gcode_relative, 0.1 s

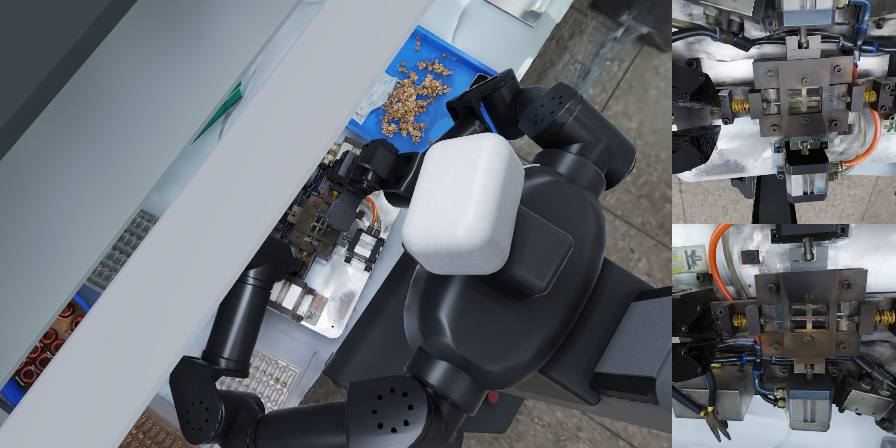R 346 -101 135, 35 1 -94, 93 13 35, 0. L 313 100 132, -37 -21 -91, -92 -4 38, 15. Camera 137 210 1288, 13 -19 -97, -83 -55 0

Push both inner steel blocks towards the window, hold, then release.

T1 G91 G1 X-0.3 Y7.2 Z-3.2 A0.0 B-0.2 C0.0 S0.0
T2 G91 G1 X0.6 Y-6.2 Z-3.4 A0.0 B0.0 C0.0 S16.0
